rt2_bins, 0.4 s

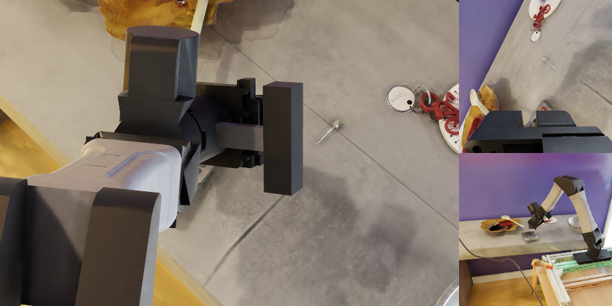R 429 254 50, 72 1 -69, -59 -52 -62, 0. Camera 157 -3 763, 31 26 -91, 64 -77 0

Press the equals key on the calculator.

0 126 141 121 139 132 139 255
